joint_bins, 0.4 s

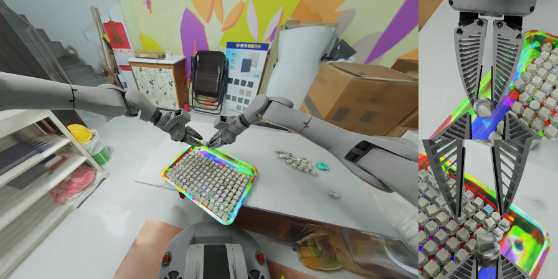R joints 0 -45 -56 -107 10 -40 56, 564 12 155, 22 58 -79, 97 -1 26, 19. L joints -60 60 132 -104 -54 4 -34, 546 66 197, 20 -66 -73, -97 -5 -22, 34. Base. Camera 51 25 646, 75 -1 -66, -1 -100 0

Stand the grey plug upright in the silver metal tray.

128 128 128 128 128 128 128 27 128 128 128 128 128 128 128 72 130 127 120
